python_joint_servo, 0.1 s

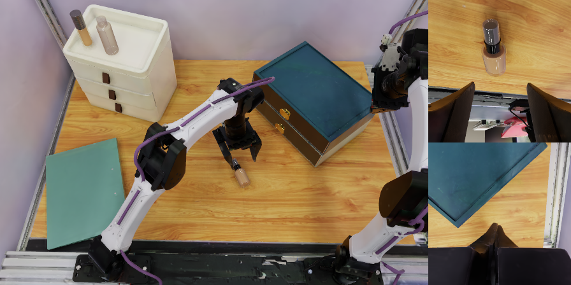R joints -11 97 108 -73 -4 -6, 363 -370 267, 48 -3 -88, -7 -100 0, 0. L joints -41 142 134 -83 9 -63, 302 -43 82, -14 -11 -98, 36 -93 5, 63. Camera -155 30 960, 51 1 -86, 2 -100 0
right.servo_j([-0.194, 1.697, 1.888, -1.270, -0.068, -0.113])
right.gripper.move(0.000)
left.servo_j([-0.723, 2.483, 2.335, -1.451, 0.166, -1.095])
left.gripper.move(0.063)

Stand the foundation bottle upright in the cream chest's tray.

left.servo_j([-0.727, 2.499, 2.347, -1.509, 0.179, -1.108])
left.gripper.move(0.065)
